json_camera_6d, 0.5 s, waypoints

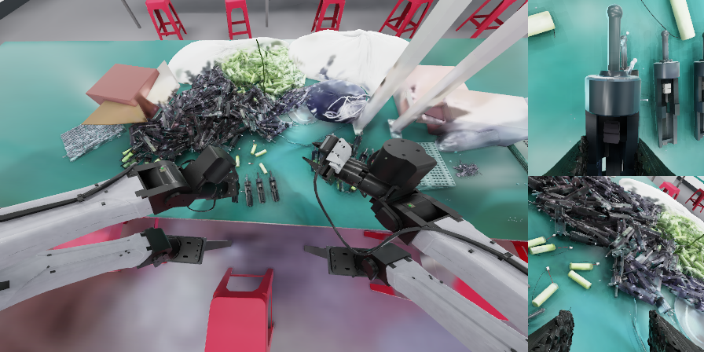R 133 -67 415, -66 -50 56, 55 -83 -9, 46. L -101 36 500, 28 7 96, 95 -18 -27, 25. Camera 563, -3 -39 -92
{"right": {"position": [0.133, -0.067, 0.415], "rotation": [-0.512, -0.246, -0.823, 0.546, -0.833, -0.091], "gripper": 0.046}, "left": {"position": [-0.101, 0.036, 0.500], "rotation": [-0.157, -0.981, 0.114, 0.946, -0.183, -0.268], "gripper": 0.025}}

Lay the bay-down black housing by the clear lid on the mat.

{"right": {"position": [0.197, -0.073, 0.405], "rotation": [-0.439, -0.635, -0.635, 0.808, -0.588, 0.030], "gripper": 0.046}, "left": {"position": [-0.111, 0.054, 0.537], "rotation": [-0.100, -0.994, 0.045, 0.991, -0.095, 0.091], "gripper": 0.000}}
